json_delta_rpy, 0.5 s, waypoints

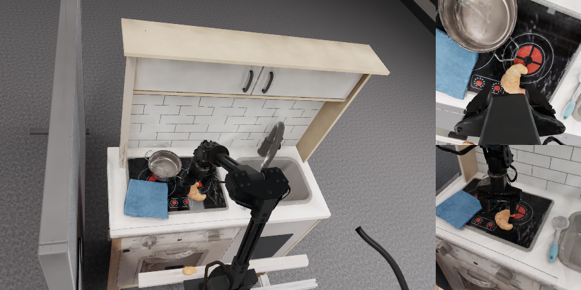R 286 27 57, -2 -1 -100, 34 -94 0, 50. Camera -212 268 855, 60 -31 -74, -18 -95 25

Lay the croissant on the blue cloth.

{"arm": {"position": {"x": 3.7, "y": -0.3, "z": -33.8}, "rotation": {"roll": 0.2, "pitch": -1.2, "yaw": 0.2}, "grip": 0.92}}
